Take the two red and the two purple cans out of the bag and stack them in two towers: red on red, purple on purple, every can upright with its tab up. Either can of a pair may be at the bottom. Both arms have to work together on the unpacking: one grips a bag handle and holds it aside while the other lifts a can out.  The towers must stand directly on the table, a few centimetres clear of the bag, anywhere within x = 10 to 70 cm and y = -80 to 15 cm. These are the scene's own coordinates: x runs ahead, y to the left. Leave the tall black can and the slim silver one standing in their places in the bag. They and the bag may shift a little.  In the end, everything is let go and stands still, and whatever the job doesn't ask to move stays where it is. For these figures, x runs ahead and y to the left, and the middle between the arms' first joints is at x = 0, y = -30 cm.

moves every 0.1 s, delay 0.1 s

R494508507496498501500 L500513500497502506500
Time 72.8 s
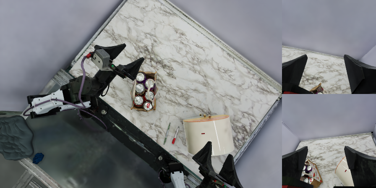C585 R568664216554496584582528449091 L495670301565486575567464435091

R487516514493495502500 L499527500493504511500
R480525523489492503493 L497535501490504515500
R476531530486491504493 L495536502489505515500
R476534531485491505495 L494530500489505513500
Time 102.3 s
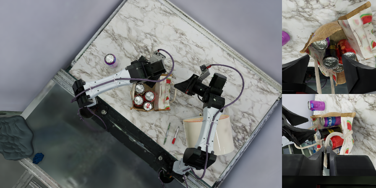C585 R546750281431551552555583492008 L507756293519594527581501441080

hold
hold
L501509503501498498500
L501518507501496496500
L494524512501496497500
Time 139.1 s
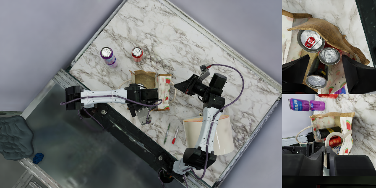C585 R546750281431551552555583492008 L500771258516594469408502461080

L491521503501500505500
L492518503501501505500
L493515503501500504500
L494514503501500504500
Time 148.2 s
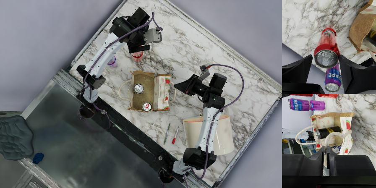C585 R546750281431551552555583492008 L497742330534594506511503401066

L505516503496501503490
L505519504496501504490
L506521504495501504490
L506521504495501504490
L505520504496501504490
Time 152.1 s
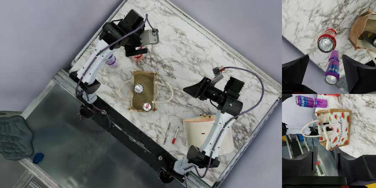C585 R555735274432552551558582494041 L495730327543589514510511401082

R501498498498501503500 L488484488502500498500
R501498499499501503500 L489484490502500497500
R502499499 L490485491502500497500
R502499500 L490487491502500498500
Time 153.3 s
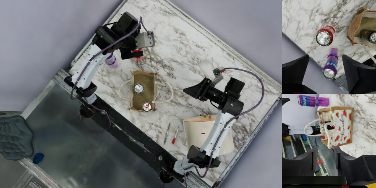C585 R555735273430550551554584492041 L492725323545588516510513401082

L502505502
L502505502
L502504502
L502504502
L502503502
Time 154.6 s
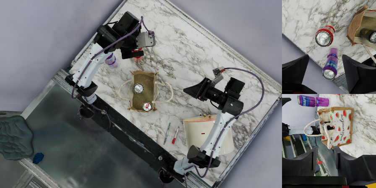C585 R556735273430550551554584492041 L492727324544589515510512401082

hold
hold
hold
hold
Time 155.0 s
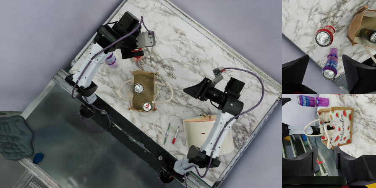C585 R556735273430550551554584492041 L492727324544589515510512401082

hold
hold
hold
hold
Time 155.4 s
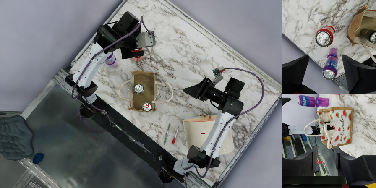C585 R556735273430550551554584492041 L492727324544589515510512401082

done
